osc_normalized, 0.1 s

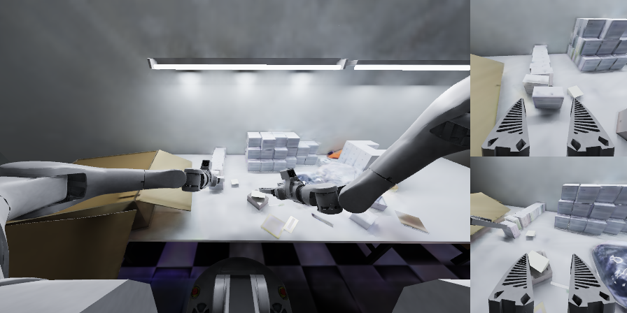R 440 -168 132, 76 29 -59, 36 -93 -1, 107. L 532 155 110, 76 -9 -64, -11 -99 1, 119. Base. Camera -118 25 654, 86 0 -50, 0 -100 0

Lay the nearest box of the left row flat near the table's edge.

[0.008, -0.022, 0.019, 0.012, -0.004, 0.040, -0.81, -0.001, 0.001, -0.003, 0.000, 0.000, 0.000, -1.00, 0.000, 0.000, 0.000]
